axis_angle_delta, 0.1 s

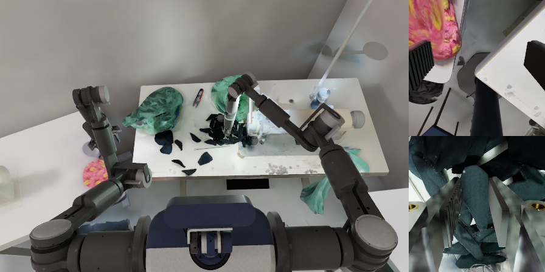R 557 -107 37, 0 1 -100, 95 -31 0, 23. L 446 415 147, -8 0 -100, 65 -76 -5, 74. Camera -44 3 1221, 44 0 -90, -2 -100 -2

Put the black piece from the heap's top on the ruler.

right position: 0.0 0.0 0.7; rotation: -0.41 0.90 -0.12 0.1; gripper: 1.9
left position: 0.0 0.0 0.0
